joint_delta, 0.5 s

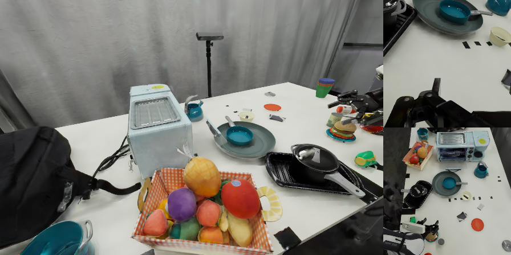R joints -57 39 12 -118 74 124 7, 506 -255 116, 65 57 -50, 75 -58 31, 87. Camera 413 511 434, 68 -50 -53, -62 -79 -6

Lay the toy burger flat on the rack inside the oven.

R467513432526468427653499
